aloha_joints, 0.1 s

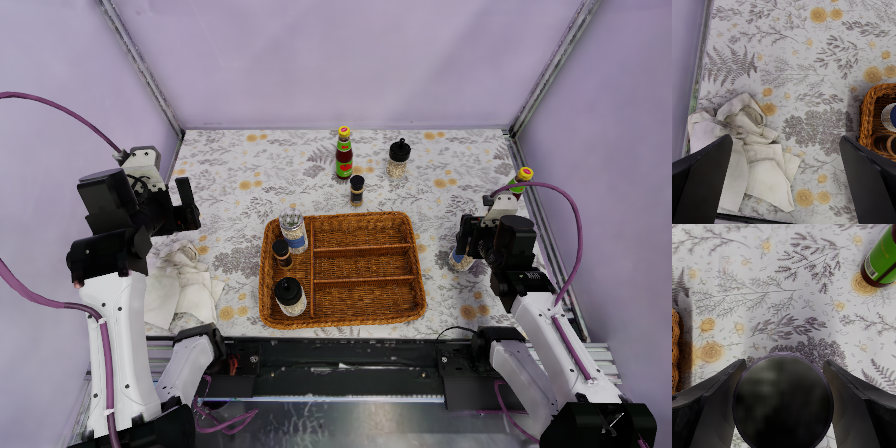R joints -1 46 22 -9 -1 0, 274 -308 121, 85 0 -52, 0 -100 0, 61. L joints 15 50 63 -49 8 5, 246 357 277, 81 10 -58, 12 -99 0, 85. Camera -121 12 855, 50 2 -86, 1 -100 -2
[0.268, 0.876, 1.094, -0.862, 0.146, 0.087, 0.99, -0.012, 0.805, 0.386, -0.150, -0.009, -0.008, 0.71]

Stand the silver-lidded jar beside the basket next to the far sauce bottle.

[0.268, 0.876, 1.094, -0.862, 0.146, 0.087, 1.00, -0.012, 0.802, 0.398, -0.165, -0.010, -0.008, 0.50]
